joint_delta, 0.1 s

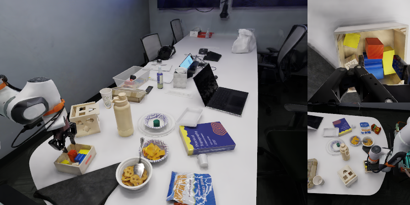R joints 62 27 -23 -146 47 167 77, 365 211 101, 1 0 -100, 99 12 1, 50. Camera 36 -407 677, 76 38 -53, 42 -91 -4

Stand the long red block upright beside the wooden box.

R500500501497501500499499
